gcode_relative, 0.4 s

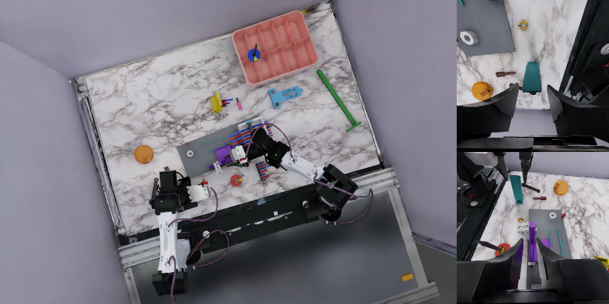R 261 44 118, -9 96 -25, 99 10 4, 28. L 189 260 109, 0 -25 -97, -100 0 0, 59. Camera 228 49 1462, 5 -1 -100, -29 -96 0

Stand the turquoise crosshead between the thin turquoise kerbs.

T1 G91 G1 X0.0 Y0.0 Z0.0 A0.0 B0.0 C0.0 S28.0
T2 G91 G1 X-5.3 Y-3.3 Z-15.4 A0.2 B1.2 C-0.4 S60.2
